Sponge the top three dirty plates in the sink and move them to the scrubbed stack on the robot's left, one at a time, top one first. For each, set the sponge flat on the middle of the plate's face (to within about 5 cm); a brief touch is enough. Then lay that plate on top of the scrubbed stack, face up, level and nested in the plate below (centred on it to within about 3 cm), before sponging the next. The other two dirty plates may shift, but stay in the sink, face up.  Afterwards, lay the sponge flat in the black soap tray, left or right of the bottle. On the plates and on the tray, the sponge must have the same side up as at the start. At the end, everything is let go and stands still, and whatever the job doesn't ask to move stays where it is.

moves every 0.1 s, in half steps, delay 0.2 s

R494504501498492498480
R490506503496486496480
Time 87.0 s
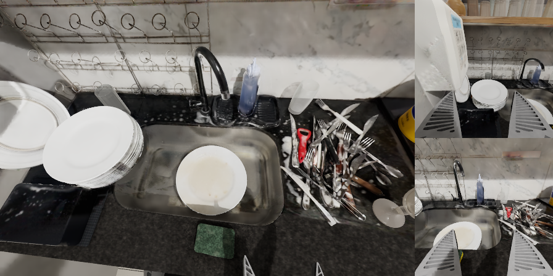C560 R529602238507538592600502492118e539557077 L381542229507536593600500492119e383551083

R484516502491478495491
R478518502491472495500
R478520502491470495500e526504516
R478520502489470493500e526512522
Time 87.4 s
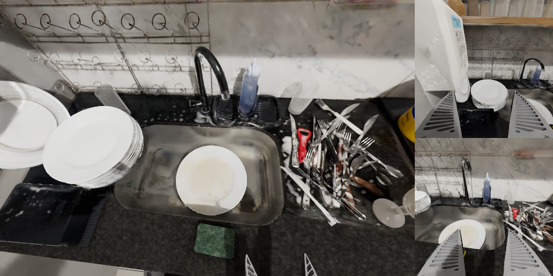C560 R526603240494540591600498507097e544557079 L381542229507536593600500492119e383551083

R482516504491472493500
R478514506491472493500
R478516506491470493500
R478514506493470493500e542516544
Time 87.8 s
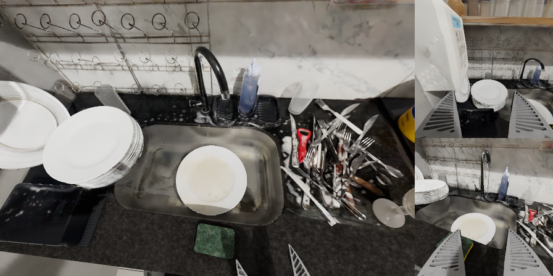C560 R522606240477547585596495528097e551558084 L381542229507536593600500492119e383551083

R480516506491470493500e541518546
R483512510493470493500
R481510510493470493500
R481510508493470493500
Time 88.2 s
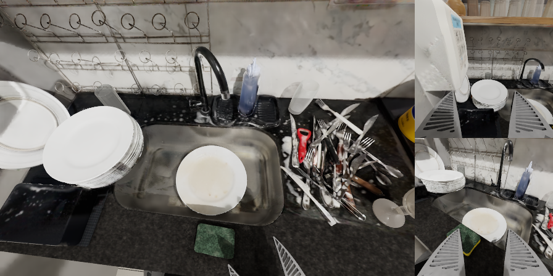C560 R517610241462553575587493549097e561560094 L381542229507536593600500492119e383551083

R479512508491470493500
R481512508491470493500
R481510510493470493500
R481510510493470493500
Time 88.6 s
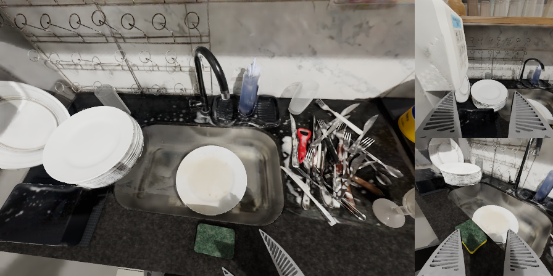C560 R513612242449560562573493568097e571558107 L381542229507536593600500492119e383551083

R479508510493470493500
R479510510493470493500
R479510510493468493500
R479508510495468492500
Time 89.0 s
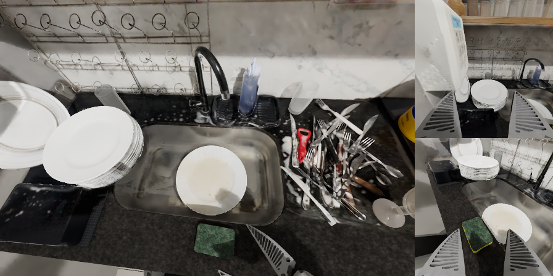C560 R509615243440566546557494582097e579554122 L381542229507536593600500492119e383551083

R479508510495470492500e520474584
R479508510493470493500e514466589
R484502520495470492500
R482504518497470492500
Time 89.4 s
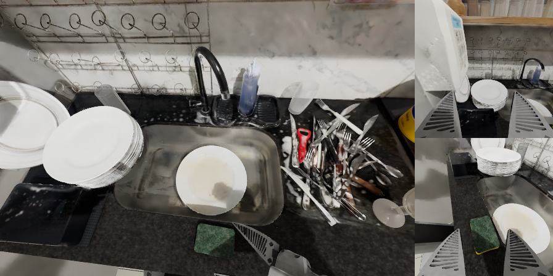C560 R504619243435571528538498593097e583550137 L381542229507536593600500492119e383551083

R483494532501472492500e498546585
R482492544505470491500e480582590
R478500544505476493500e473590577
R468504545506482497500e470582563
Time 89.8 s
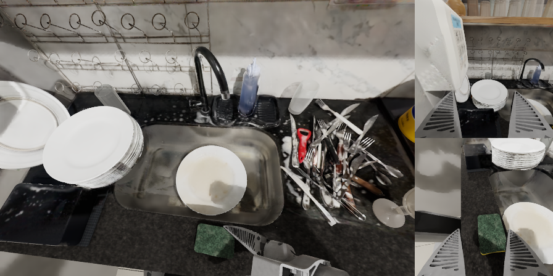C560 R502625240435574514525503597097e583553149 L381542229507536593600500492119e383551083

R474490545508492499500e480546542
R489480531508500501500
R501494510
hold
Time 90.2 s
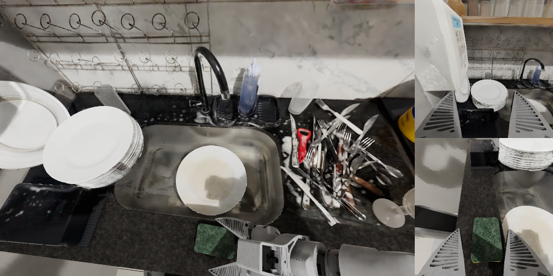C560 R499626246435575512518500598097e580563156 L381542229507536593600500492119e383551083

hold
hold
R494510499
R490522499
R490532497
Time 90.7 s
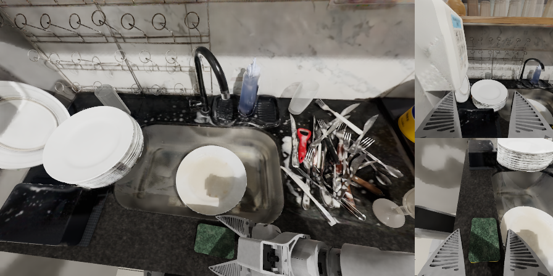C560 R498626246435575512518499598097e579564156 L381542229507536593600500492119e383551083

R494534501e484530500
R498530502e486528499
R496524498
R500518498
